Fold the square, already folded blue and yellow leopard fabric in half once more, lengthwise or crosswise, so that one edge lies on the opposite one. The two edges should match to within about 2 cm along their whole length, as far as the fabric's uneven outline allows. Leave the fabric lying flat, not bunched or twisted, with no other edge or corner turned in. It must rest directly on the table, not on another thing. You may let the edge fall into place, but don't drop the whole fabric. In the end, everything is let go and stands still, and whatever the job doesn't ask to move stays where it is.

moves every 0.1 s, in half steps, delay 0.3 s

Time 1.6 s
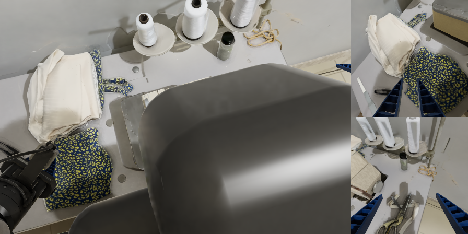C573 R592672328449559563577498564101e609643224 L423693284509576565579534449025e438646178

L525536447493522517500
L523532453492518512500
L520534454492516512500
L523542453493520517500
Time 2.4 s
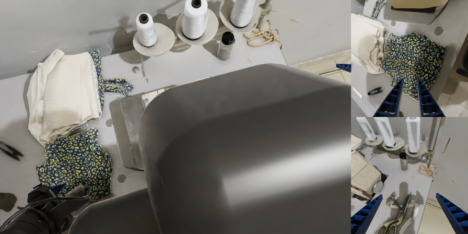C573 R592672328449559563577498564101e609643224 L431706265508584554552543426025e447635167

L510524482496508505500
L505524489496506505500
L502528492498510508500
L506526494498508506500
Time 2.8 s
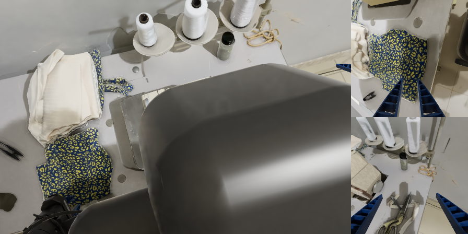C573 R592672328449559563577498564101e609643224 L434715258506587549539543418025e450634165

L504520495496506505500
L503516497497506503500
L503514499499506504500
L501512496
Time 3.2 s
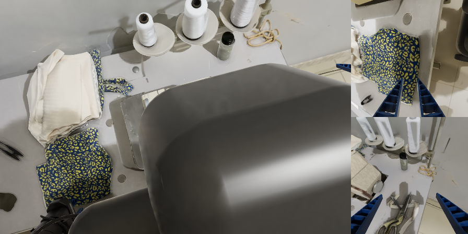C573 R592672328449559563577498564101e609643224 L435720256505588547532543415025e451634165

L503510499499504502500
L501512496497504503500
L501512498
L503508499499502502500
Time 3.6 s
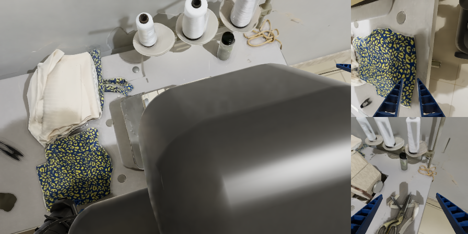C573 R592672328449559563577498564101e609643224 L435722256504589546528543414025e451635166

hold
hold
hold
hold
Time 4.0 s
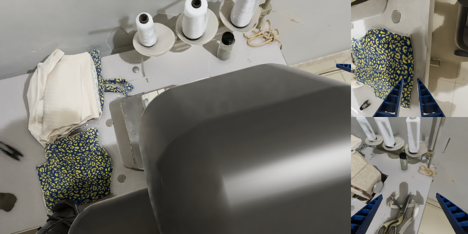C573 R592672328449559563577498564101e609643224 L435724255503589545525542413025e451636166

L500504500
L499510502
L501510504
L501506504
L498506506
L498508506
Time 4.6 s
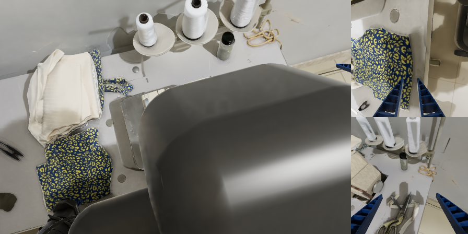C573 R592672328449559563577498564101e609643224 L435725255503590544526542413025e451637167

L500510506
L501506504
L499506504
L498508506
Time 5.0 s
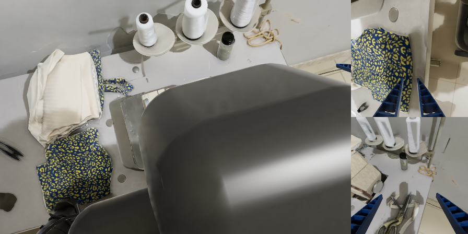C573 R592672328449559563577498564101e609643224 L435727256503590544526542413025e451638167

L500510506
L501506504
L499506502
L499508502
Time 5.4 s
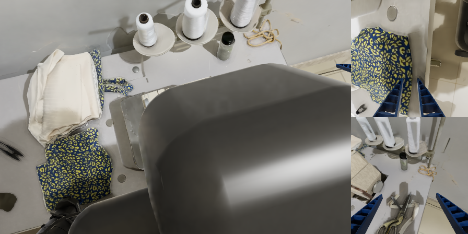C573 R592672328449559563577498564101e609643224 L435729257503590544526542413025e451639168

L500500500
L500500500
hold
hold
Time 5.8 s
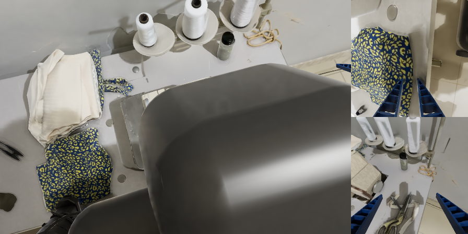C573 R592672328449559563577498564101e609643224 L435729257503589545525543413025e451640169

hold
hold
L500502500500500500475
L498504499500500500475
L499504502500500500489
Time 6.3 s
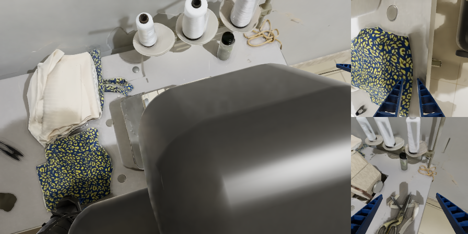C573 R592672328449559563577498564101e609643224 L435729257503589545525542413025e451640169

L500502500500500500491
L500500500500500500491
L501500498500500500491
hold
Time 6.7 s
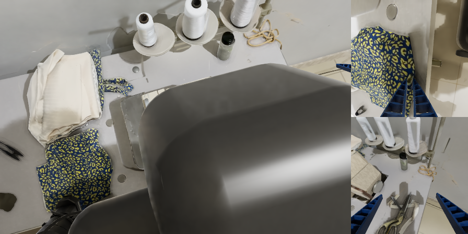C573 R592672328449559563577498564101e609643224 L435730257503589545525542413010e451640169

hold
L501478498483498495491
L501456498468498490491
L493442515469502492491
L493442515467502492491
L493444517468502490491e368504583
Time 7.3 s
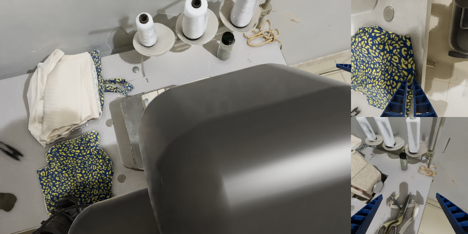C573 R592672328449559563577498564101e609643224 L436728255506593535528532410010e447642171

L492446520469504491491e317444598
L488452513466506494491
L486456512466506494491
L488458517465504491491e402422627
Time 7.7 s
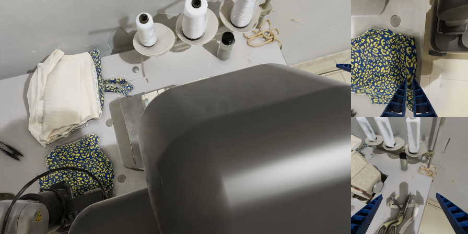C573 R592672328449559563577498564101e609643224 L436717256515598510531505405010e426644186

L488462517465502491491e428424624
L488466519466498494491
L490468520467496492491
L489476524466496489491e486450607
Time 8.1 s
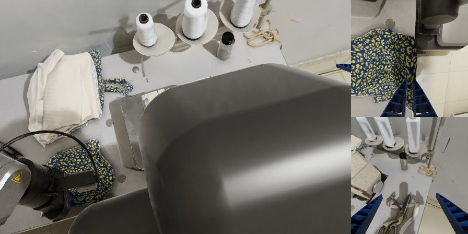C573 R592672328449559563577498564101e609643224 L435707258524595480528473408010e399628213

L485484529465494491491e497454610
L481488540471490493491
L481492549475486492491
L478510556487482496491
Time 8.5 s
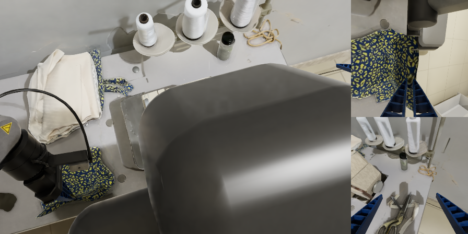C573 R592672328449559563577498564101e609643224 L434703260532586459528450418010e395620232

L474526563497480501491
L485522543500486500491
L485522543507488504491
L481528555512484508491e508494521
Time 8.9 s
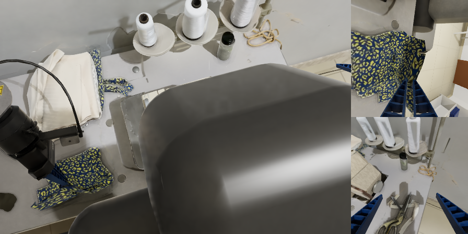C573 R592672328449559563577498564101e609643224 L429704272542578453536438430010e398616250

L482526553512486508491e508492521
L481526549514490510491
L485526550518490510491
L487524542516492509491
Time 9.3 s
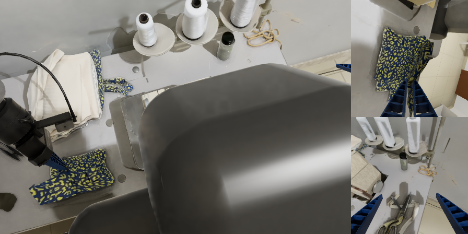C573 R592672328449559563577498564101e609643224 L426709280543581461544443431010e401618254

L489518530512494508491
L492514525510496507491
L493512523510498507491e497488501
L494510521510498507491e497486501
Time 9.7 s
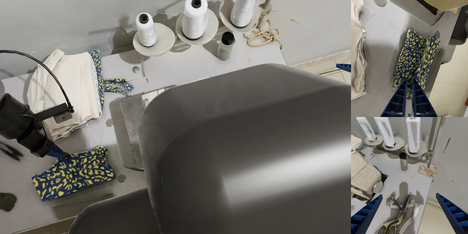C573 R592672328449559563577498564101e609643224 L423714289539588472552454428010e401617256

L495506515508498507491
L496506511507500504491
L496506511505500504491
L495506509505498504491
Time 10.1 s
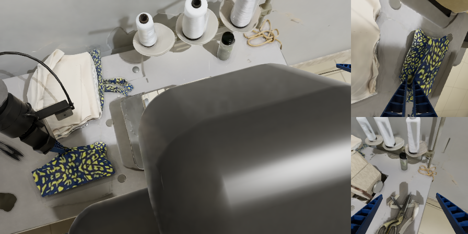C573 R592672328449559563577498564101e609643224 L421717294535592480556462426010e401616256

L497506510
L497504510503500503491
L498504508
L501500504
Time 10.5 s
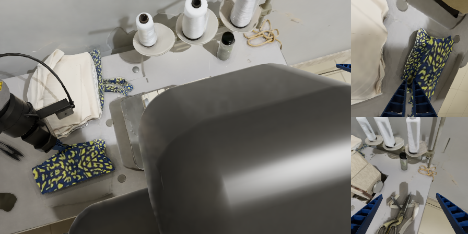C573 R592672328449559563577498564101e609643224 L420718296532593483558467426010e400616255

hold
hold
hold
L500488506502500501515
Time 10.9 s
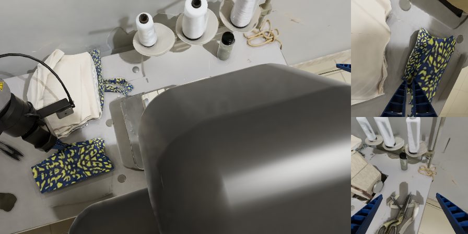C573 R592672328449559563577498564101e609643224 L420719297531594484558468425010e401616255

L497476510502500501515
L493452510513502500511
L491432510522502496500
L480426502524502497500
L475430494524504497500
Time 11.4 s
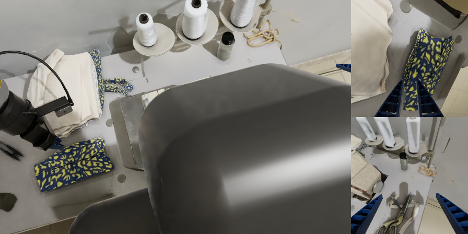C573 R592672328449559563577498564101e609643224 L420715298531594486558470424023e399613254

L467436486524504497500
L462440480524502497500
L478468485513500498500
L492492493
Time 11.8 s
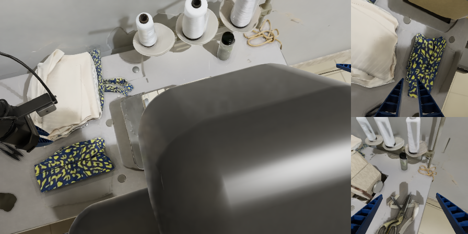C573 R592672328449559563577498564101e609643224 L415701298533594502555482418023e394602242

hold
hold
hold
hold
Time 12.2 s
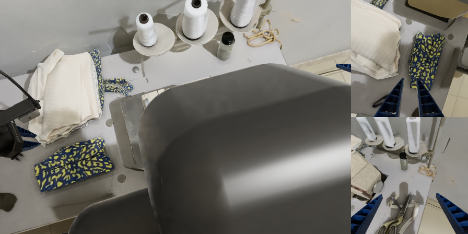C573 R592672328449559563577498564101e609643224 L411695296534594509554489417023e392596234

hold
hold
hold
hold
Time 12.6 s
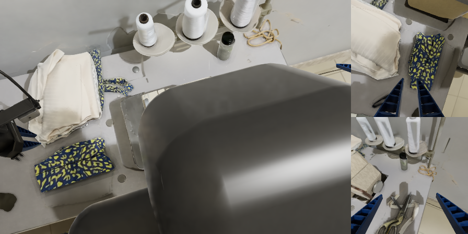C573 R592672328449559563577498564101e609643224 L411695296534594509554489417023e392597234

hold
hold
hold
hold
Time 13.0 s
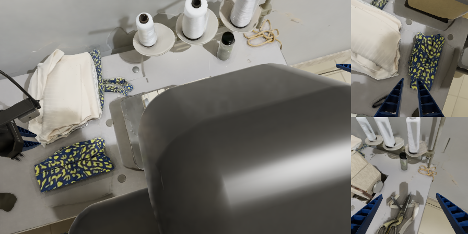C573 R592672328449559563577498564101e609643224 L411695296534593509554489417023e392597234

hold
hold
hold
hold
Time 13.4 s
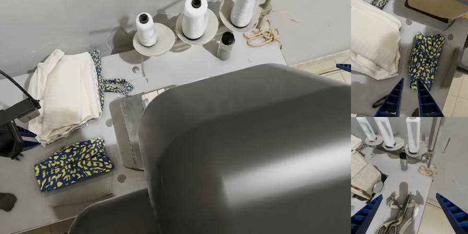C573 R592672328449559563577498564101e609643224 L411695296534593509554489417023e392597234

done
